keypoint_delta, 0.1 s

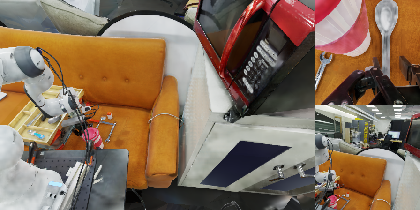R -464 997 487, 22 82 -52, -97 15 -18, 36. Camera 1092, 0 80 61, 100 0 0

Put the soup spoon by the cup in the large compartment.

R501517500494504504503502506
